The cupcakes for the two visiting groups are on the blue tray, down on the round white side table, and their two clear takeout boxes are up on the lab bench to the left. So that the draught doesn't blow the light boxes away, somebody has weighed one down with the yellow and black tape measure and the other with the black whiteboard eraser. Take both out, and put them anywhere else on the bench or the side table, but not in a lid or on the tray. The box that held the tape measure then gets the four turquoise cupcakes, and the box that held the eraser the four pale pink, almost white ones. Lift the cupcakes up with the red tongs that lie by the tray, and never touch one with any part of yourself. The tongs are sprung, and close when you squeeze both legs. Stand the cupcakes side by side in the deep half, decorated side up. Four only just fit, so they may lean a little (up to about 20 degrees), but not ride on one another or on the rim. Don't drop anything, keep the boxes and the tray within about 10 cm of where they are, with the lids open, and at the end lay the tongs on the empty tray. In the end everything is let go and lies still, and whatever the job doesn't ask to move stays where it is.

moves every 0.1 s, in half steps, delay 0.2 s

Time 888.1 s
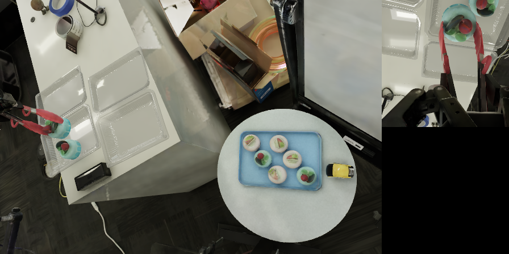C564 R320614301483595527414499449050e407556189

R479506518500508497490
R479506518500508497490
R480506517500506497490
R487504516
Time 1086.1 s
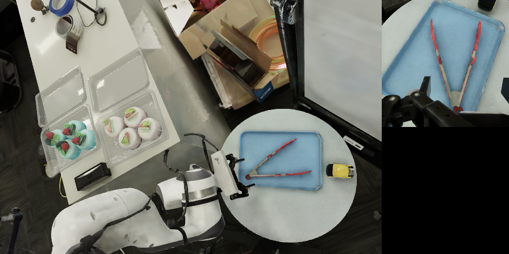C564 R454737259560578520532500405088e404582209

done
